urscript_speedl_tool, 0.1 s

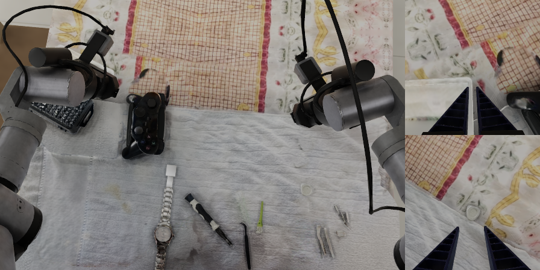R 233 1045 376, -19 92 35, 88 0 48, 43. L -221 1079 465, 26 85 47, 87 1 -49, 14. Camera 1104, 0 96 29, 100 0 0

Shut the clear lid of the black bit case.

speedl(in_tool([0.000, 0.000, 0.000, 0.00, 0.00, 0.00]), a=5) # right
rq_move(148) # right
speedl(in_tool([0.014, 0.002, -0.003, -0.01, 0.04, 0.01]), a=5) # left
rq_move(220) # left
